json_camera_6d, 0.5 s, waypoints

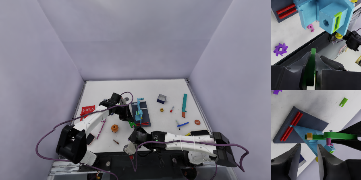R 13 268 710, -44 14 89, -64 -75 -19, 32. L -24 211 754, 72 40 56, 69 -46 -56, 10. Camera 878, 0 -62 -79
{"right": {"position": [0.013, 0.268, 0.710], "rotation": [-0.637, 0.647, -0.419, -0.635, -0.748, -0.190], "gripper": 0.032}, "left": {"position": [-0.024, 0.211, 0.754], "rotation": [-0.036, -0.793, 0.609, 0.690, -0.461, -0.559], "gripper": 0.010}}

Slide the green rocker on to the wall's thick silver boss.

{"right": {"position": [-0.001, 0.270, 0.733], "rotation": [-0.618, 0.655, -0.434, -0.641, -0.740, -0.204], "gripper": 0.031}, "left": {"position": [-0.023, 0.210, 0.754], "rotation": [-0.036, -0.794, 0.607, 0.689, -0.460, -0.560], "gripper": 0.000}}
